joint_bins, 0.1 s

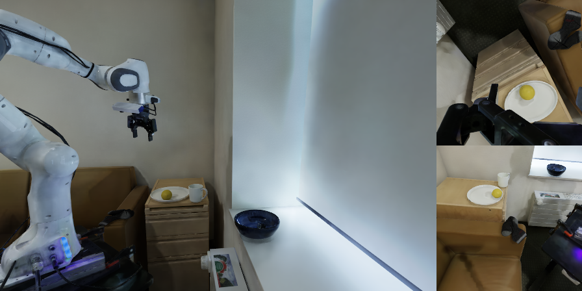R joints 7 -39 -5 -145 6 114 -14, 379 41 626, 14 17 -98, -24 96 13, 88. Camera -199 -850 737, 78 61 -14, 61 -79 0

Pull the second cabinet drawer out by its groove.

129 131 123 123 134 137 124 140
